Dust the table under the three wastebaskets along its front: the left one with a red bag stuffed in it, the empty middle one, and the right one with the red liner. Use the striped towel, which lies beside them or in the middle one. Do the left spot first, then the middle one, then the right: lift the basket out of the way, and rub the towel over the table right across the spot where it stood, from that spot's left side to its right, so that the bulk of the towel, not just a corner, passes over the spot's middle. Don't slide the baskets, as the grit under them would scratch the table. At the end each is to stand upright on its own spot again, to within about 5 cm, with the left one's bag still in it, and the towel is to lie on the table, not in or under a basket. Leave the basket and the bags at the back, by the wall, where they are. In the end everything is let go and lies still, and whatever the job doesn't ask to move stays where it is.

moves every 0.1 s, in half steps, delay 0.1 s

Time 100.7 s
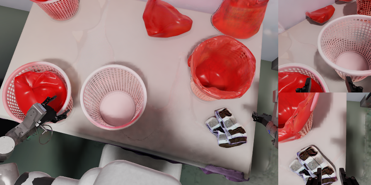C573 R631772313507586551599500486034e616695203 L424749310553551568571518432068e417709188

R486438680549542514500e430590593
R472440655539534515500e434568594
R473454605525522512500e454540570
R484478548511508507500e479516534
R495496512
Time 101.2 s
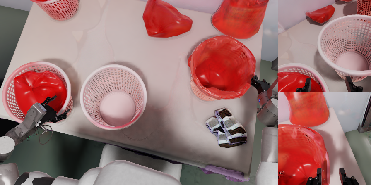C573 R628760347518567572590518461034e604712220 L424749310553551568571518432068e417709188

hold
hold
hold
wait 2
R498512502500500500514
R498524504500500500514
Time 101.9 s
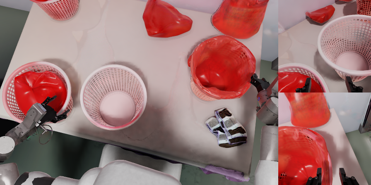C573 R629760348518567572590518461036e603713221 L424749310553551568571518432068e417709188

R495532507500500500510
R495532507
R495530507
R496522504
R496522504
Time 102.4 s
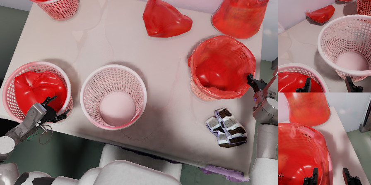C573 R628767349518567572590518461048e601714223 L424749310553551568571518432068e417709188

R495526507
R495532507
R495532509
R495530507
R494522505
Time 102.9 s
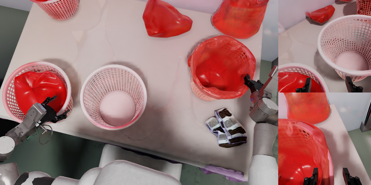C573 R628773351518566572590518461048e600714225 L424749310553551568571518432068e417709188

R496510502498500500460
R498502502500500500460
R500500502500500500463
R500502500500500500482
R498502498500500500483
